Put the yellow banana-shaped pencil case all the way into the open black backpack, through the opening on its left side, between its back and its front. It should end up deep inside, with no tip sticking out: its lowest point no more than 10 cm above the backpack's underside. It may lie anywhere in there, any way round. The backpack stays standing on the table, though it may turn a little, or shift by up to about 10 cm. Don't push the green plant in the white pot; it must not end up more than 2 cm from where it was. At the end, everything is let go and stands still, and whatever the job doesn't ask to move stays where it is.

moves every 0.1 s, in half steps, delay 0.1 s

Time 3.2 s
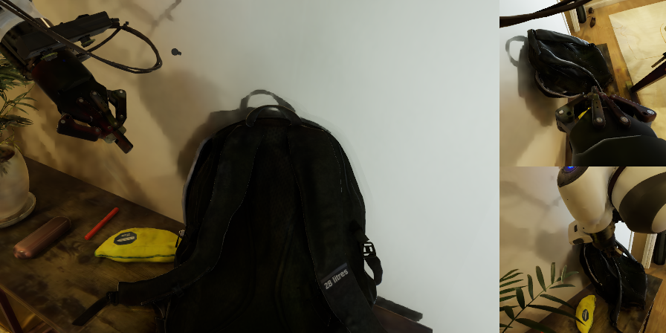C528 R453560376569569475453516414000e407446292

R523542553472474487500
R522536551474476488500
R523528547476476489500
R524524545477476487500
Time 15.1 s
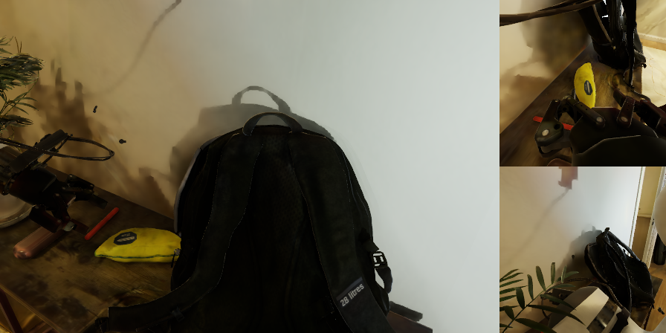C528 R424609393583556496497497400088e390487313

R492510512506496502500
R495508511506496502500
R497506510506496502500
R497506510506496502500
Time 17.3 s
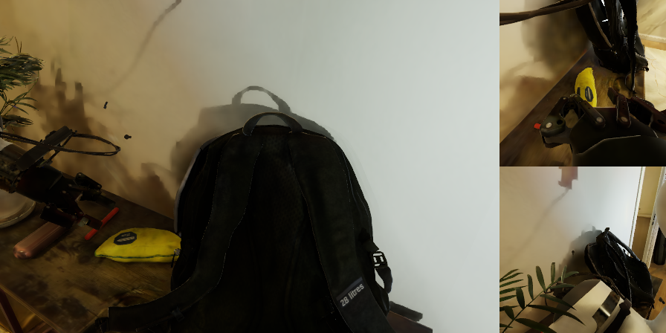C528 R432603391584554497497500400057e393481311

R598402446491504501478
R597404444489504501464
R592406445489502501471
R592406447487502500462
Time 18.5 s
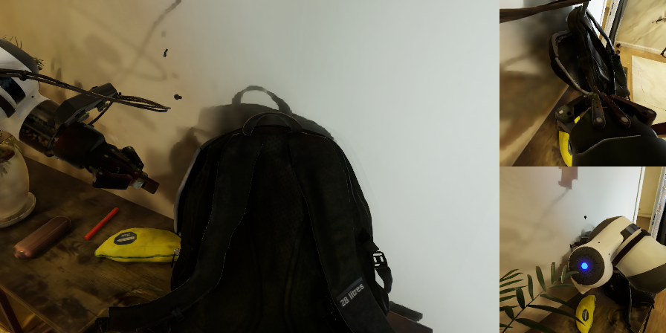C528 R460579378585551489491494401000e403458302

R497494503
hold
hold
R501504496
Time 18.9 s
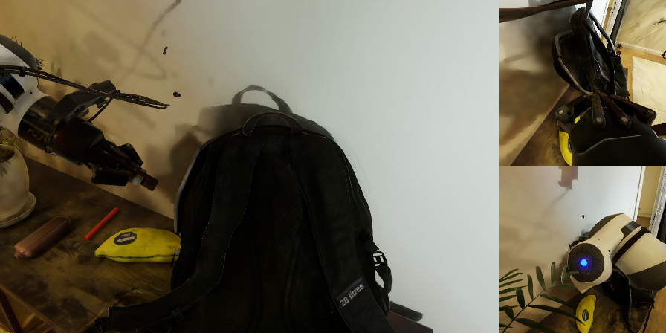C528 R459577379585552490492493401000e403458301

R501504496
R501504498
hold
hold
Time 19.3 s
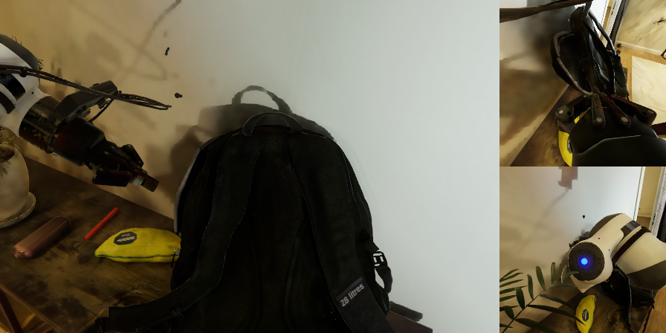C528 R460578379585552489492493401000e404458301

hold
R516514501
R533524502
R547536502
R560546504
R561542512
R558536522
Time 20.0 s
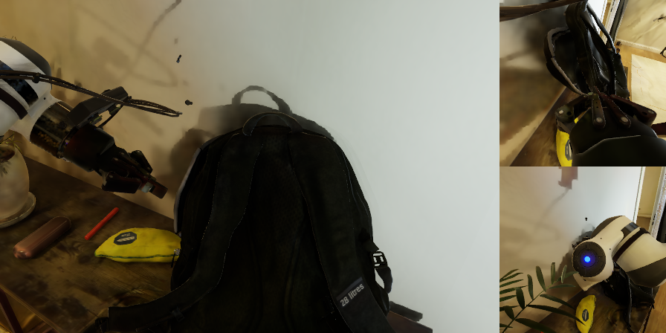C528 R466582376583554488490493401000e406459302

R541530536500496494500
R526526546500496494500
R514524550500496494500
R509524551500496494500
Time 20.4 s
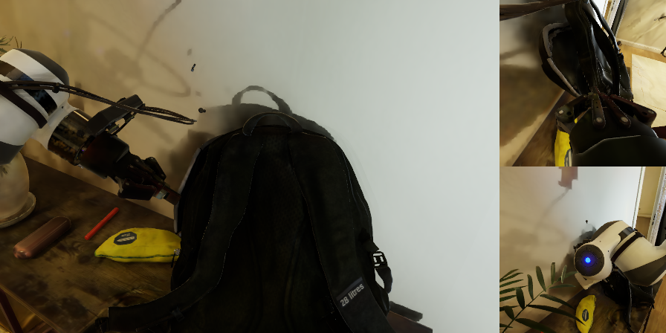C528 R470585378583554488490493401000e408463303

R518524545500496494500
R526524539
R537522530
R545518524
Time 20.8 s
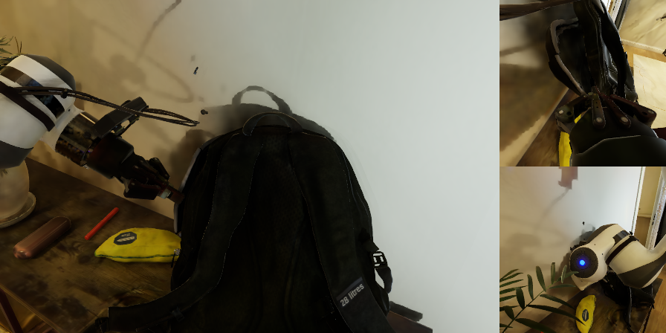C528 R471587381584554488491493401000e409466305

R542516521
R540514519
R541512515
R542510513500498494500
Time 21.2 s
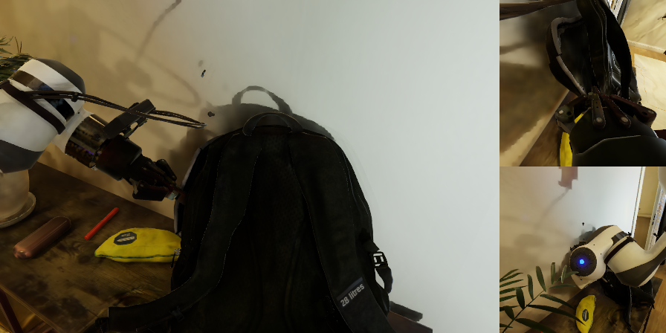C528 R474588383583554489491493401000e410467305

R541510510500498494514
R539508508498500493500
R536508507498500493522
R531506507498500493513
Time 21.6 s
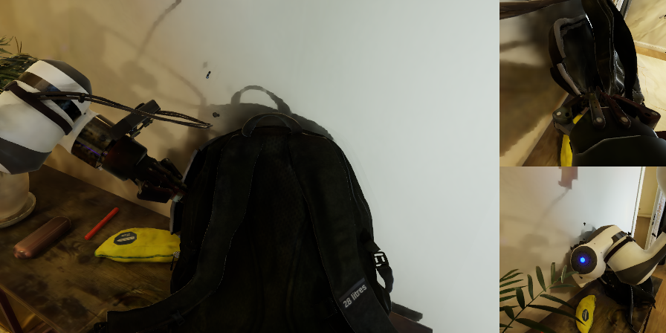C528 R476588383583555489491494401014e411468306

R529506509498500493532
R529508509498500493524
R531508509498500493540
R531508509498500493535
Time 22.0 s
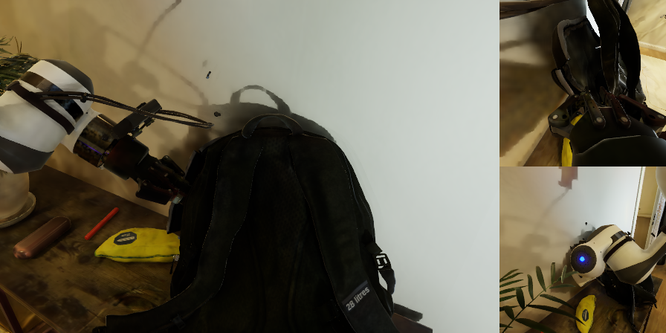C528 R477588384583555490492494401040e411468306

R530506511496500493540
R529504513496500493539
R528504513496500493530
R526502510498500493522
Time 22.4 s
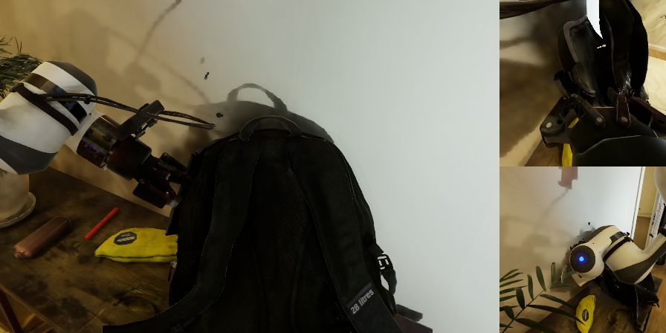C528 R478589384583555490492494401075e412469306

R524502510498500493513
R522500511498500493500
R519498512498498493500
R517500512498498493500
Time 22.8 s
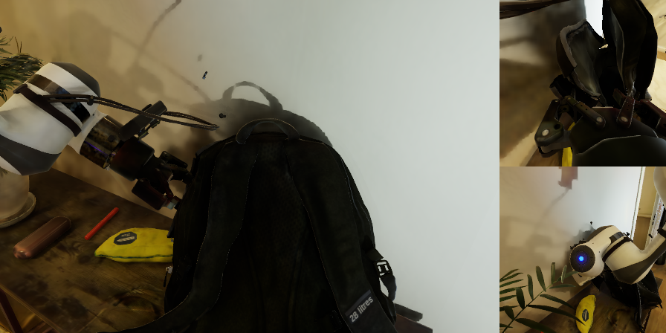C528 R479589384583555489491494401088e412470306

R514502510498498493500
R508502509498498493500
R502502507
R501502504
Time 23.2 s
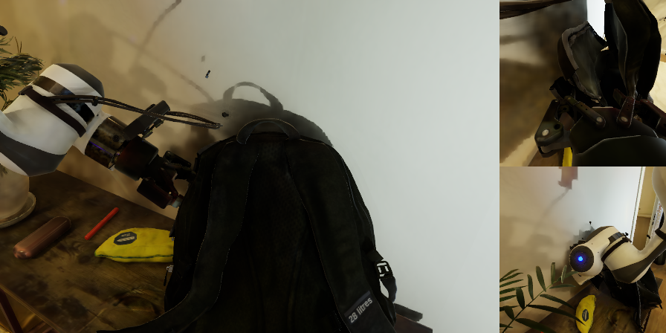C528 R481589385584553489492493401088e412471307

hold
hold
hold
hold
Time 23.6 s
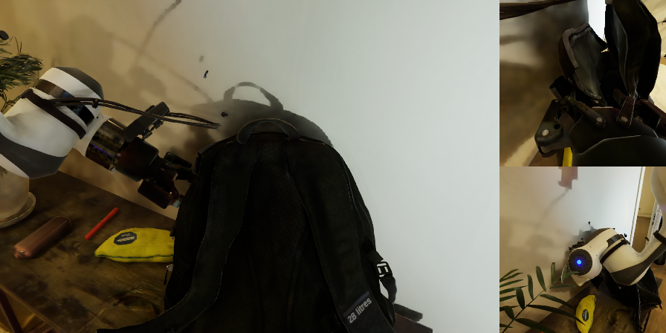C528 R481589386585551489492493401088e411472307

hold
R471486498
R447472496
R420468494
R399464494
R388482491505500506500
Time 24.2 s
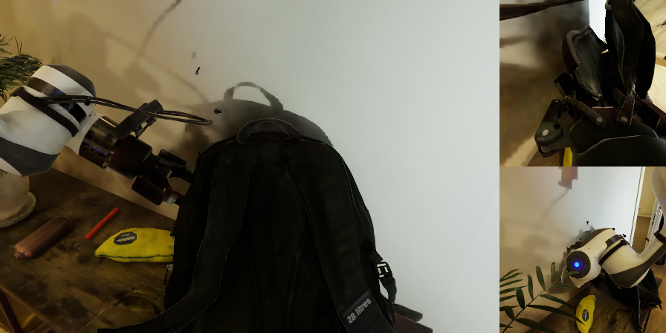C528 R475587388586550490494492401088e408472308

R389496487504502507500
R417502479505504506500
R425516479505506506500
R427528484506506506500
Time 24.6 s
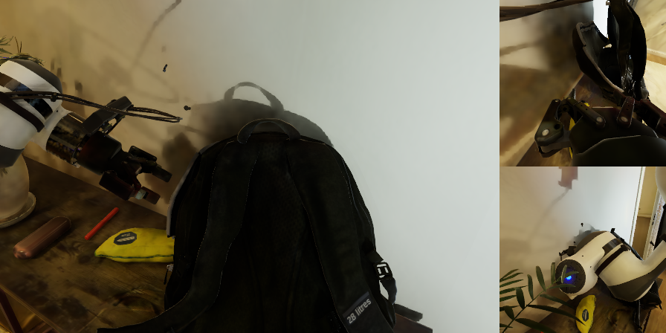C528 R461588390585552493497493400088e403471308

R426536488506506506500
R419546492506506506500
R417550498507506504500
R419548505507506504500
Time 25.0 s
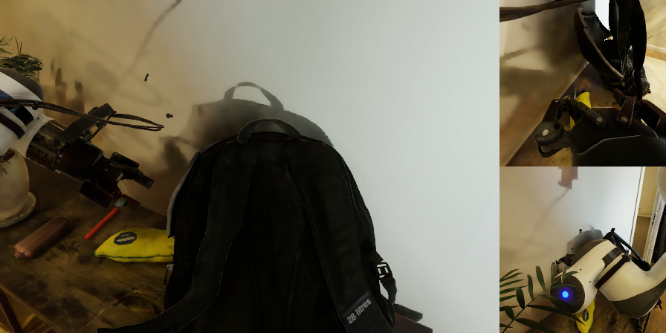C528 R450594391584554496498494400088e399474309

R418550508507506504500
R419550511507506504500
R426548511507506504500
R446534506508506502500
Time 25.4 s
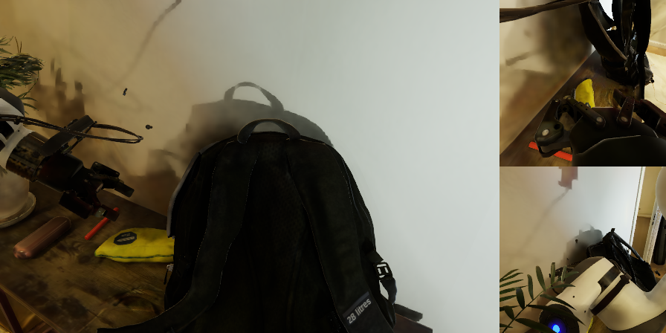C528 R438602393583555498500496400088e395479311

R455530503506508502500
R461524503505508504500
R462522501505508504500
R465518500505508504500
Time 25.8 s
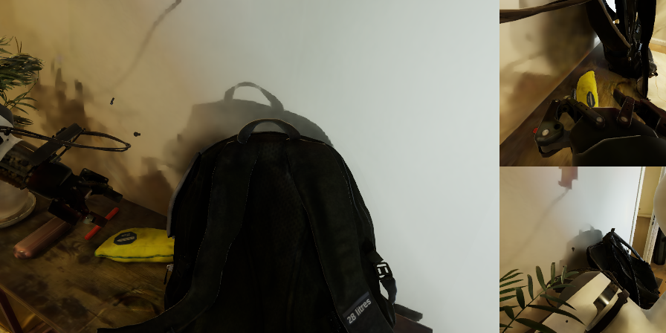C528 R432606395583556500502497400088e392484312

R469516499505508504500
R472512496505508504500
R476510495504508501500
R476510495504508501500
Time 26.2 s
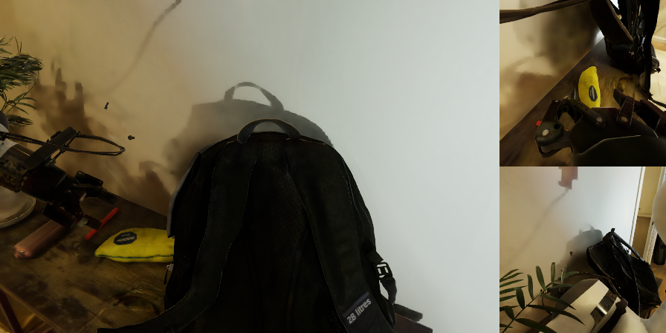C528 R429609396583556500502498400088e391486312

R476510495504508501500
R477510493505510504500
R481506492503510503500
R488502492503510503500
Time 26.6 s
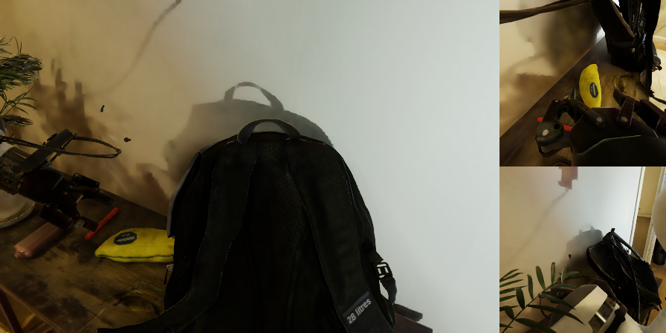C528 R426610396583556501502498400088e390488313

R490500491503508503500
R493498489503508503500
R493498489503508503500
R493498489503508503500
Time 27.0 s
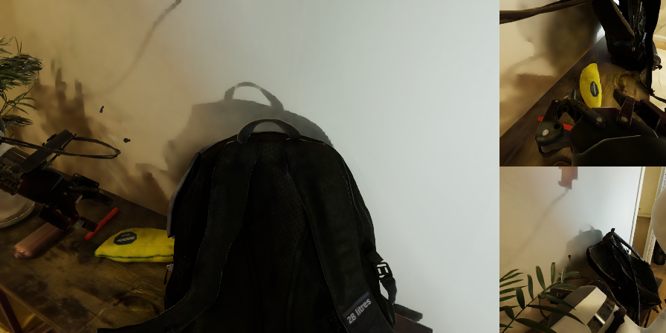C528 R426610397583556500502499400088e390489313

R493498489501508502500
R494496492
R497496495
hold
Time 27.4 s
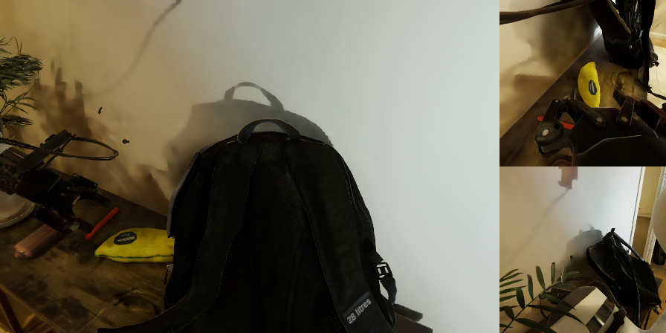C528 R425610395582557498498499400088e390489313

hold
hold
hold
hold
hold
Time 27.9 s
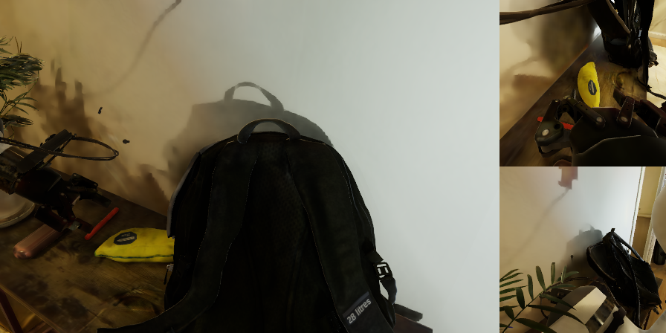C528 R425610395582557498498499400088e390489313

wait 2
R515522500
R529548501
R542570500
R547582504
R538574512
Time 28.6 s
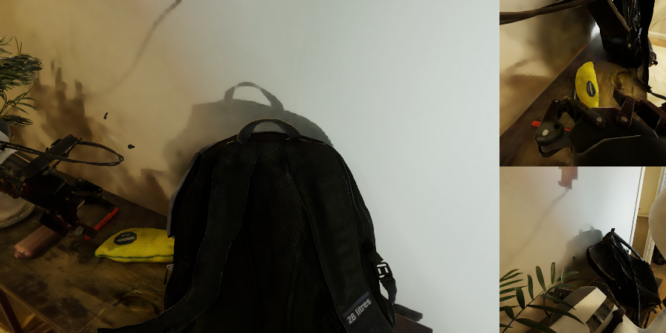C528 R429615393582557495495498400088e392491313

R534566519504494499500
R528556523504494499500
R526550525505492497500
R521542525505492497500
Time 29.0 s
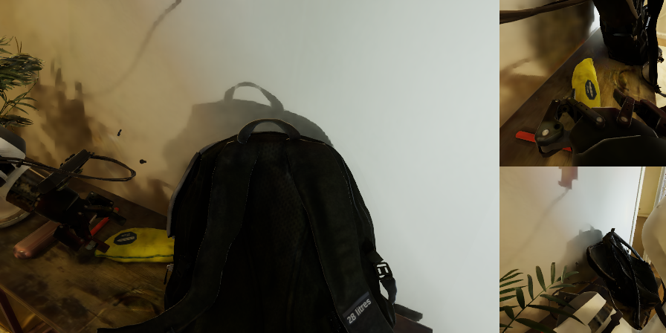C528 R434622392582557494494498400088e393497314

R520538525504492499500
R518536522504492499500
R518534522504492499500
R518534522504492499500
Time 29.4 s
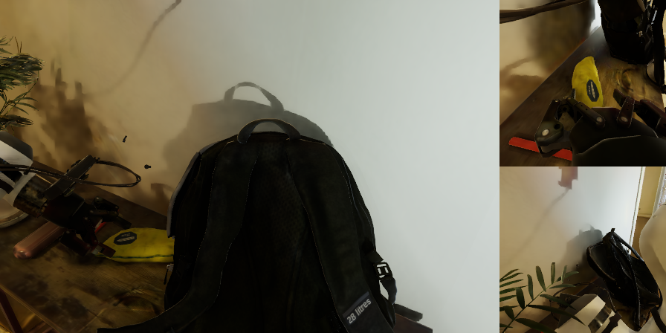C528 R436625392582557494494498400088e394500314

R519534520504492499500
R519534520502492499500
R516532517502492499500
R514528517502492499500
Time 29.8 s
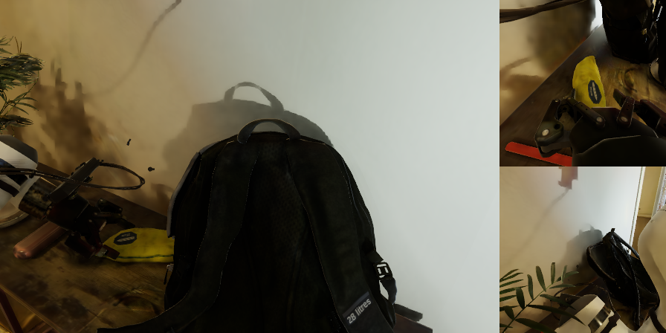C528 R437626393582557494494499400088e394502314

R510526516502492499500
R508522515502492501500
R508522515502492501500
R508520515502492501500
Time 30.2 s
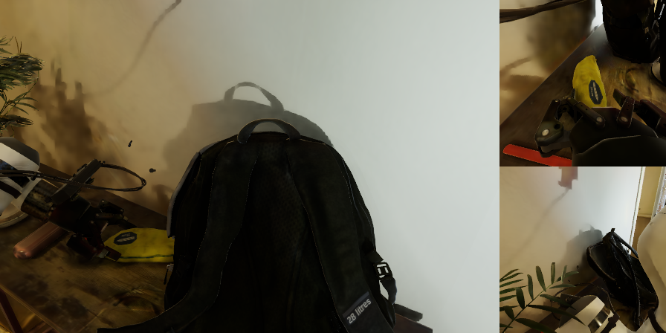C528 R438627393582557495495499400088e395504314

R507518512501492498500
R503512509
R500506506
R498500506
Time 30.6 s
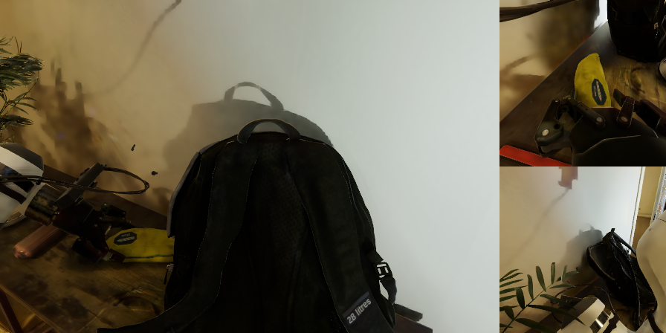C528 R439630394582557498497500400088e395506314

R496494505
R497492503
R498494501
R498496499
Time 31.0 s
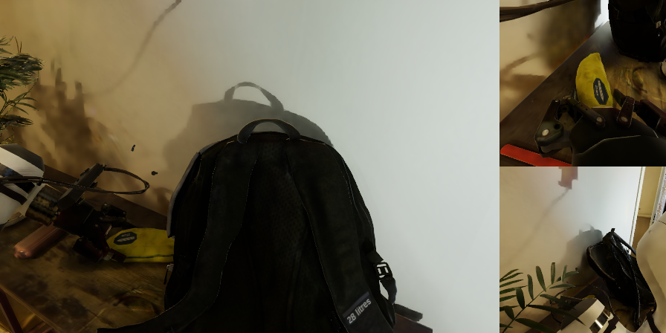C528 R439630395582557498498500400088e395506314

R499496498
R501498496
R501498496
R501498496
R499498496
R499498496
R499498496499502502460
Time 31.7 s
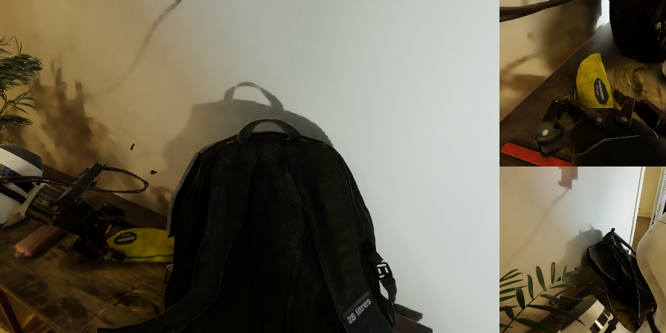C528 R439630396582557499498500400088e394506314

R499498496499502502460
R499498496499502502460
R499498496499502502460
R500500494499502502460
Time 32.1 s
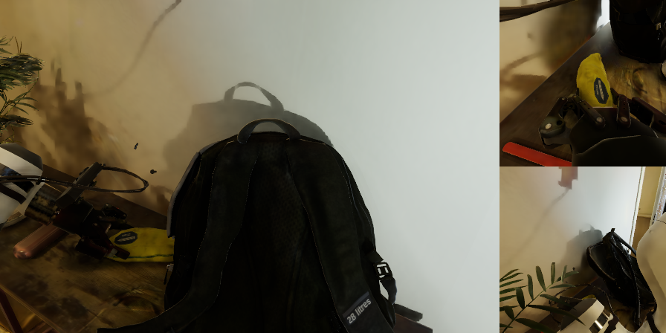C528 R438630396582557499499500400070e394506314

R500500494499502502460
R500500494499502502460
R502500494
R501500496
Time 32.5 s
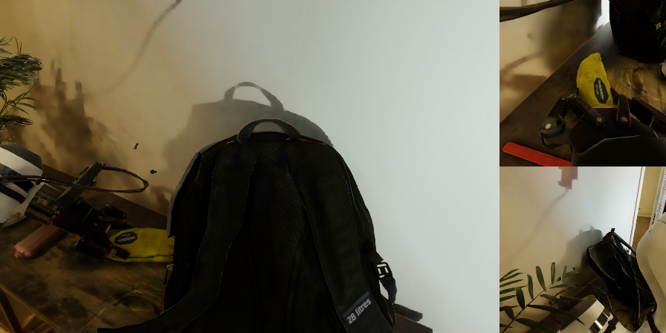C528 R438630396582557498498500400070e394506314

R501500496
R501500496
R489478503
R476458509
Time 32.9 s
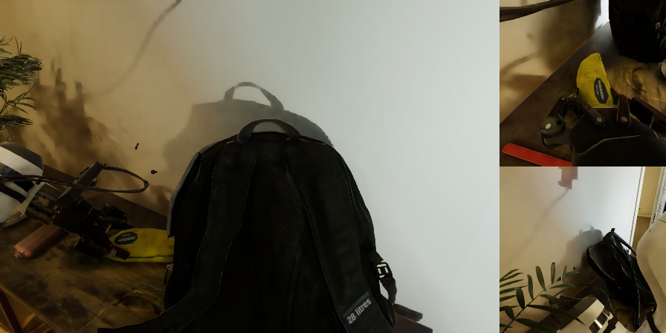C528 R438629395582557498498500400070e394505314

R469436520508504502490
R468418530518508503490
R476402537530516505490
R484398539540522506490
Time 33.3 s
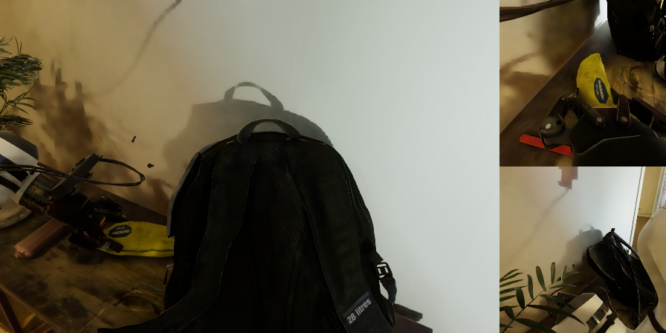C528 R434623398580560498494504400070e394500314

R490400539548528508490
R493404538551528511490
R496404532552530514490
R499402529552530514490
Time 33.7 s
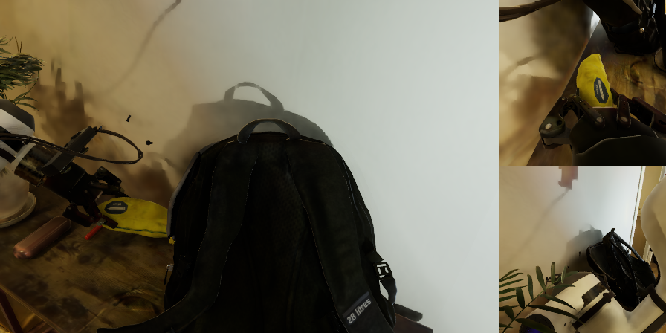C528 R433610404576565501480525405070e395489313

R503396524552530514490
R504392520553530512490
R509384513553530512490
R512380508552530514490
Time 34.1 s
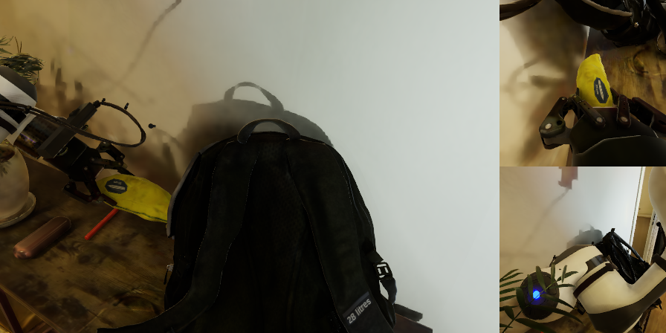C528 R434597408572569506464544418070e398477310

R518372503552530514490
R523366499552530514490
R527362494553530512490
R528360490553530512490
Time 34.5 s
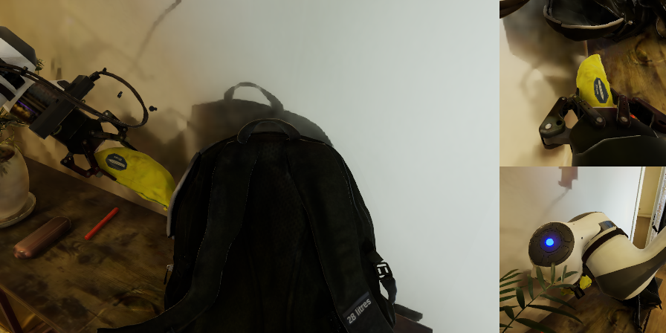C528 R437580409567573513449558436070e401463304

R529362486553528512490
R532364485553528512490
R537366482551528511490
R540368479551528511490
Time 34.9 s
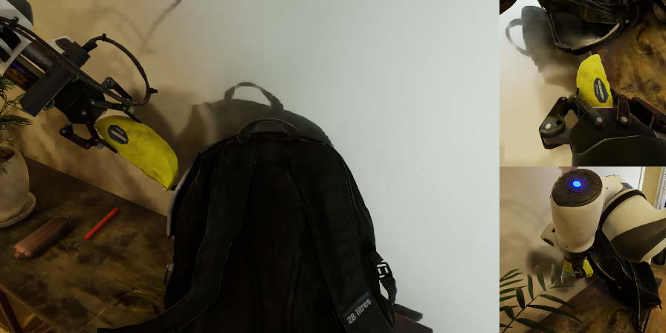C528 R442563407565574520437566460070e403449295

R546372474553528512490
R549374471553528510490
R552376466553528510490
R555378463553526510490
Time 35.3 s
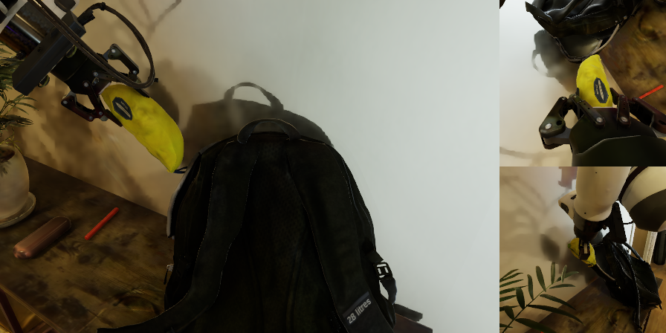C528 R450547402563573527427567487070e404438285

R556380461553526510490
R556380461553526510490
R537408474540518506490
R520434489527510502490
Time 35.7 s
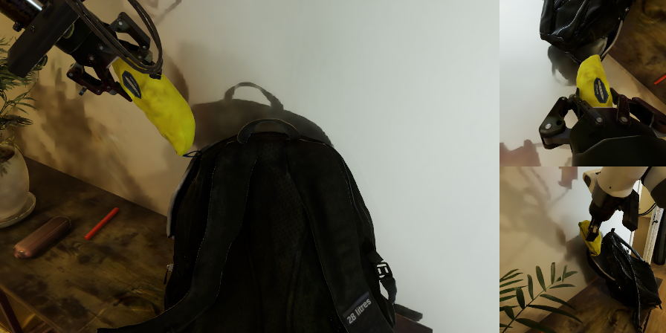C528 R458534395563570534423563512070e405431274

R505458504515502498490
R497472516511500497490
R500474521509498497490
R501472523507498496490
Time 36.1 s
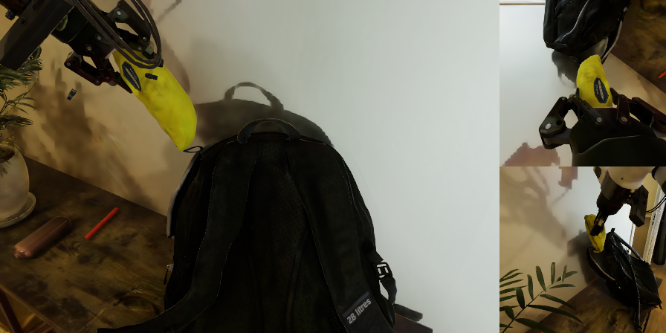C528 R459532393562570536422561516070e405428270

R504474522507498496490
R504476520506498495490
R503484518
R502494513
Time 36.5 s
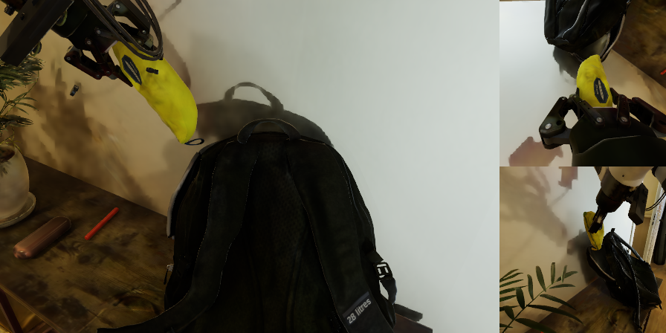C528 R459529394563568538423562517070e405428270

R502500507
R501504504
R501506502
R501506502
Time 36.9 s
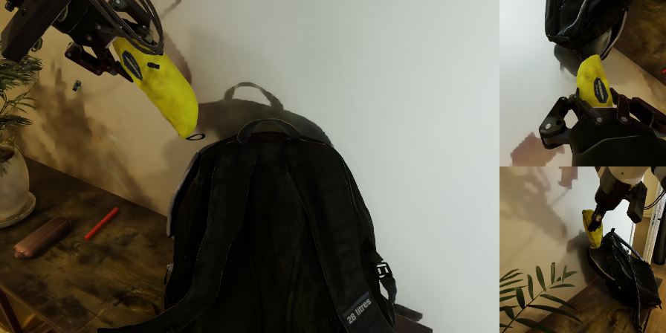C528 R459528395563567539423562517070e405428270

R501506502
R503506503
R503504503
hold
hold
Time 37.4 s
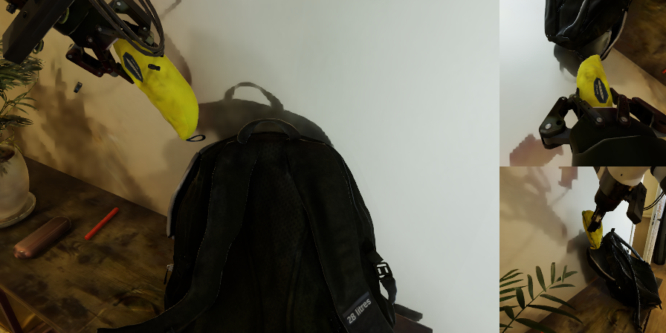C528 R459529395563567538424562517070e405429270

hold
hold
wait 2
R514526494495504503490
R528554492492506506490
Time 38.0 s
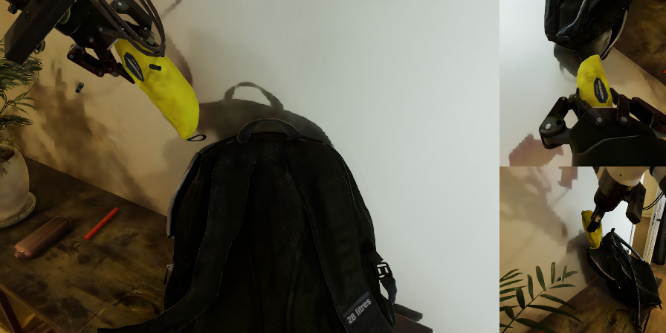C528 R459529396563567538424562517070e405429271

R527554494492506506490
R533568493489508507490
R539574497489508507490
R532558499491506508490
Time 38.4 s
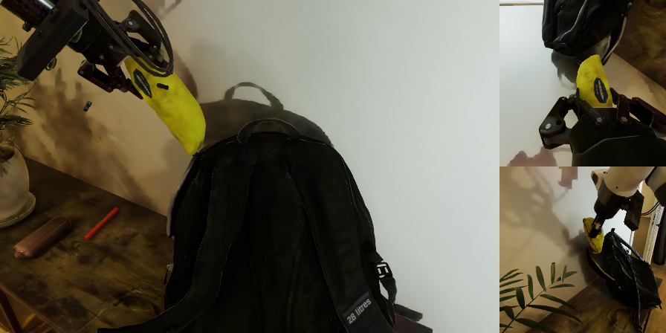C528 R463538394564570533423561518070e406432275

R533566502488504507490
R533572502486500506490
R534580504480498504490
R536588505478496504490
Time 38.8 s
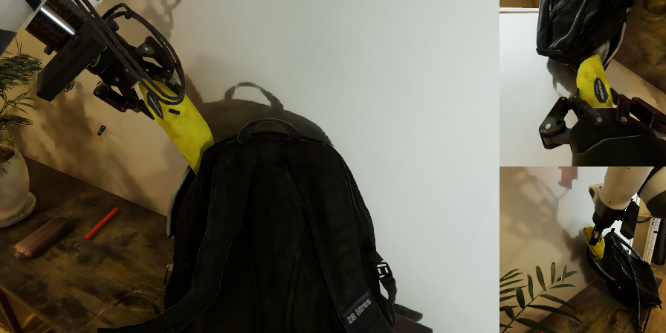C528 R468548393563572528423561517070e409436281

R537588503474494503490
R535586500472492502490
R537582495470490501490
R538576486468490501490
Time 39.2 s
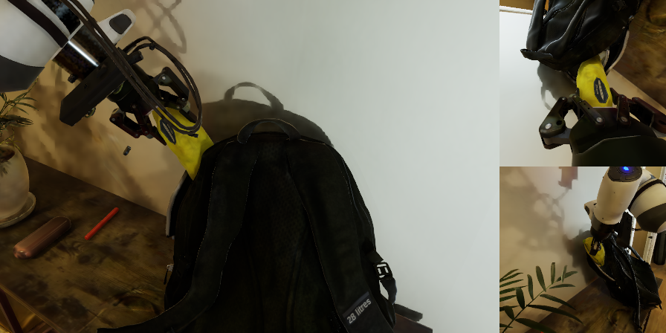C528 R472560393562575521422562507070e411443288

R537570480468490501490
R536568478468490501490
R533562475470492501490
R531558474472492502490
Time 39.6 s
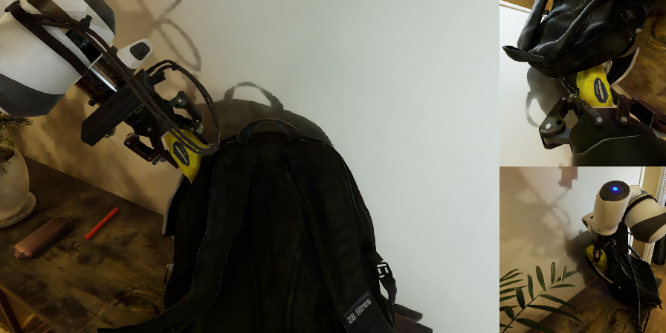C528 R478570390563577514423564495070e414448292

R521540479480494502490
R519534479482496503490
R517528478482496503490
R515528477482496503490
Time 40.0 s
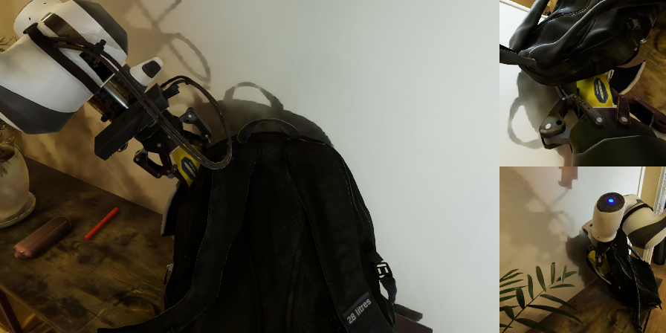C528 R481576388563577510424564488070e416452295

R512522483487498502490
R510520482489500503490
R509518484489500503490
R510518482489498503490
